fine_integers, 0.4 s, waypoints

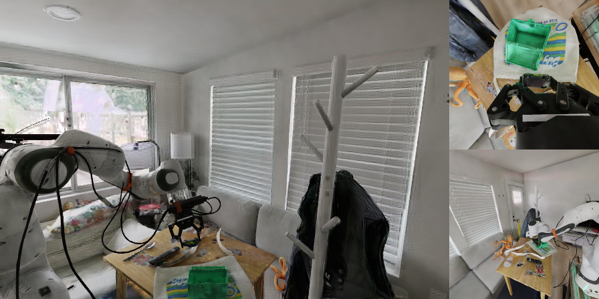R 494 -14 117, 5 -38 -92, -89 41 -21, 68. Camera -48 -728 622, 70 70 -13, 71 -71 3
49358,-1441,11688,15414,-24931,5299,6848

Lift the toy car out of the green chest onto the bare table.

54810,14791,9828,16874,-19059,8641,2884
